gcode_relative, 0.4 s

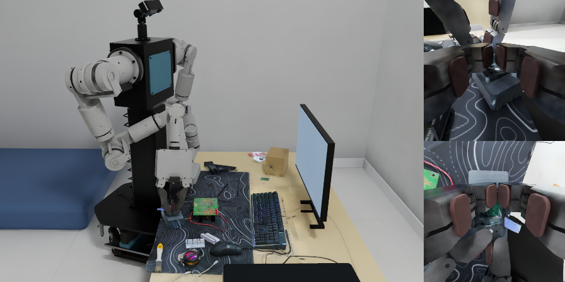R 241 -266 53, 4 -28 -96, -80 -59 14, 17. L 210 -211 76, 14 -97 -22, -99 -12 -6, 19. Camera 940 -1678 962, -32 88 -34, 94 34 0

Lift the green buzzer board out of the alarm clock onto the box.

T1 G91 G1 X-3.4 Y3.0 Z-0.7 A0.4 B0.4 C0.4 S17.8
T2 G91 G1 X0.2 Y-0.4 Z1.8 A-0.1 B-0.2 C0.0 S18.8
